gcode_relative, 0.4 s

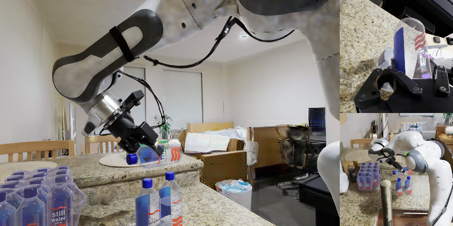R 478 47 242, -33 -61 -72, -91 2 41, 67. Camera 37 403 360, 72 -70 1, -70 -72 -2

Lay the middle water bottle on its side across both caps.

G91 G1 X-6.4 Y-1.6 Z-9.4 A0.0 B-0.1 C0.2 S26.8
